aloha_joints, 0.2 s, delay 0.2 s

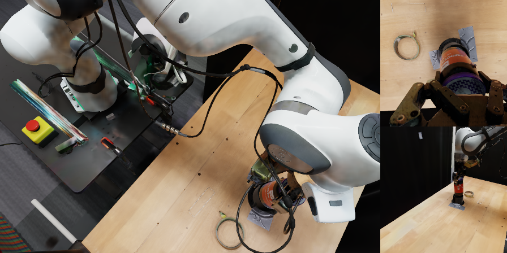R joints 10 31 -1 -93 1 125 8, 675 106 165, -1 0 -100, 1 100 0, 71. Camera 581 -147 785, -30 33 -90, 74 67 0
[0.176, 0.542, -0.023, -1.628, 0.011, 2.176, 0.143, 0.81]

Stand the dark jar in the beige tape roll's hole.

[0.075, 0.546, -0.048, -1.554, 0.034, 2.005, 0.004, 0.35]
